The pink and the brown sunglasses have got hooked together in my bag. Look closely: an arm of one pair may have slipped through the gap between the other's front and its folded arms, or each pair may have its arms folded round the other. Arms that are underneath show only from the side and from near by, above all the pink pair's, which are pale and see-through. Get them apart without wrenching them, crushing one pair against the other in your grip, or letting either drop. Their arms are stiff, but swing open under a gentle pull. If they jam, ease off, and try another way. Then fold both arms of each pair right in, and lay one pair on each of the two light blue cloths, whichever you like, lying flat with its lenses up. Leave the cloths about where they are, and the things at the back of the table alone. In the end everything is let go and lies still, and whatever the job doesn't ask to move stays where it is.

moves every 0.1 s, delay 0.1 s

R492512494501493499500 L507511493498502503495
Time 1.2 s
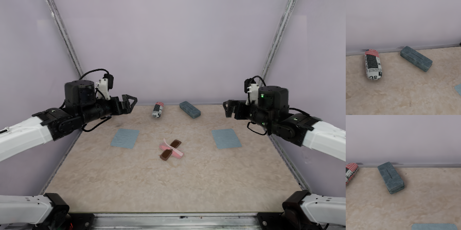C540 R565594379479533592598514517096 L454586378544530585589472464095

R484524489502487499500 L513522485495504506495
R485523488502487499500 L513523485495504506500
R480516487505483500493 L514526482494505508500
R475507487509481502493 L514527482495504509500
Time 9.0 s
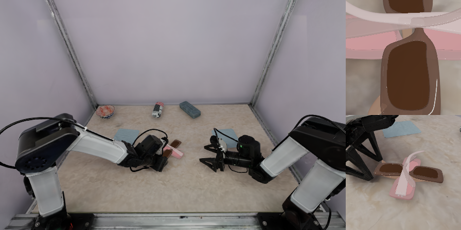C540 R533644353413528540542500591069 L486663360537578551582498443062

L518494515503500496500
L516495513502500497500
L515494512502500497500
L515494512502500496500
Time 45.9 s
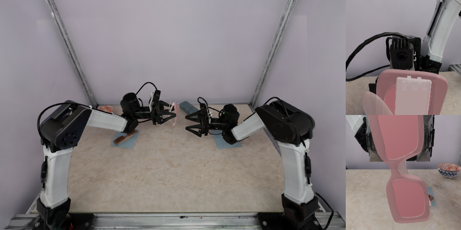C540 R515622381400496504504497600068 L503604380600492495495501400043

hold
hold
R489499502504501498500
R480499503508502497500
R474499504511502496500
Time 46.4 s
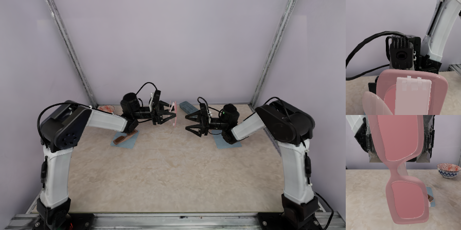C540 R514621381400496504504496600068 L503604380600492495495501400043

R479502504509502496500
R484505506506503496500
R488507507504504496500
R488507506503504497500
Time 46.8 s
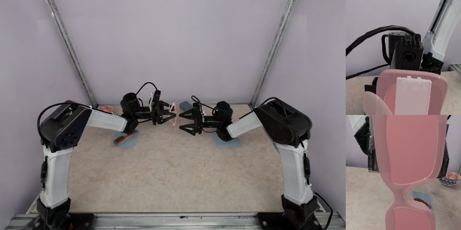C540 R508619381400497502503487599068 L503604380600492495495501400043

R488507504503503497500
R489506504502502498500
R490505504501502498500
R490505504
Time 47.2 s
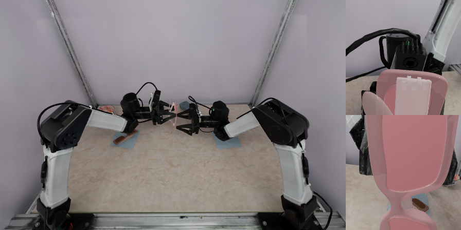C540 R504620382400498503503484599068 L503604380600492495495501400043

R490504503
R493504502
R496505502
R498505502500502499494
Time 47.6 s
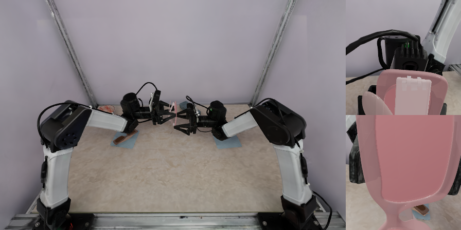C540 R502620382400498503503484599068 L503604380600492495495501400043

R499504502500502499494
R499504502500502499489
R499503502500502499489
R499503501500502499489
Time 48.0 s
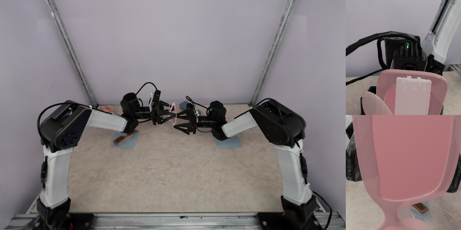C540 R502620382400499504504484599058 L503604380600492495495501400043

R499503500500501499489
R499502500500501499489
R500501500500500499489
R500501499500500499489
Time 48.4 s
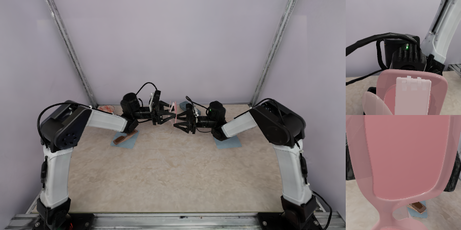C540 R501621383400499506506484598043 L503604380600492494494501400043

R500501499500500500494
R500501499500500500489
R500501499500500500494
R500501499500500500494
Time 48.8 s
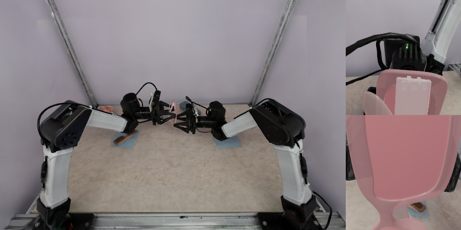C540 R501621383400499506506484598042 L503605380600492494494501400042

R500501499500500500494
R500501499500500500504
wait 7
L500499500501500500520
L500499500501500500520
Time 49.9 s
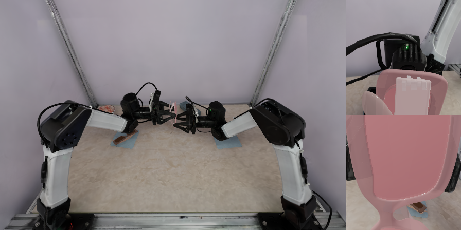C540 R501621383400499506506483598042 L503604380600492494494501400047

L500499500500500500515
hold
R502499502
R502499502
R502499501 L486502501500500501508
R502499501 L471503502500500501508
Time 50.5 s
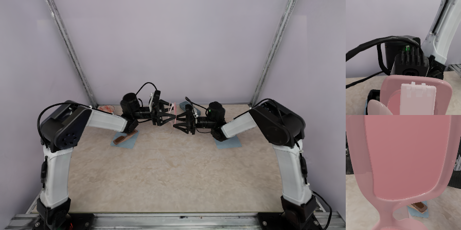C540 R501621382400500505505483598042 L503604380599492494494501400064

R502499501 L467503502500500501505
R517500501498501497500 L462500500500497502500
R531502500496502495500 L465494494500496503500
R531501499496502495500 L474492490500498503500
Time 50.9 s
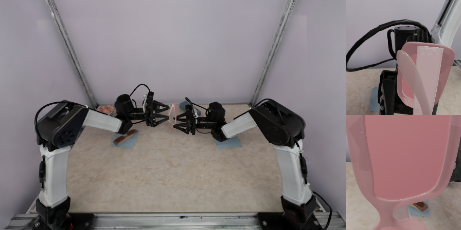C540 R502623382400501506506485599042 L494608383600494498498499400069

R536494502495504491500 L474495488499494508500
R535491501494504488500 L472502489496489512500
R538496498490505484500 L470511486492485517500
R540503498487506481500 L470510488492482519500
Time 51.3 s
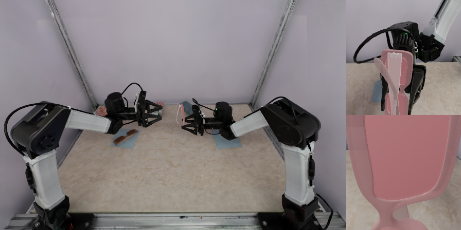C540 R513626384401512512511492599042 L487604379600499504504499400069

R541512497484507479500 L473515491491480520500
R540518497482507478500 L473523491488479521500
R540516498483508478500 L473529491487478522500
R540509501484508478500 L473530490486479523500
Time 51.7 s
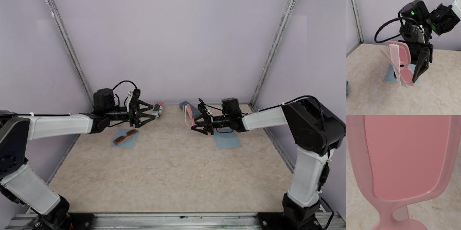C540 R524630384407533516519505598042 L479601375596514523523498403069

R540503501486508479500 L473527489487479523500
R540500500486507479500 L474526487487479523500
R541501499486507479500 L474525485488480522500
R541502498486507479500 L473523486488480522500
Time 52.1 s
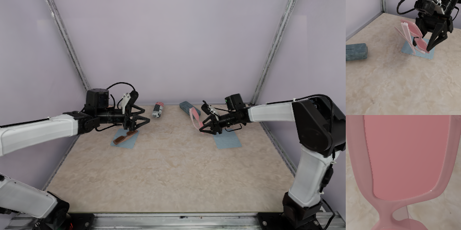C540 R536635386418554518530515594042 L472604372586534539543496410069

R541502497485508479500 L471520487489479522500
R542505496484508479500 L471517487489479522500
R542507496483508479500 L478510492493484516500
R543511497482508479500 L485504497495489509500
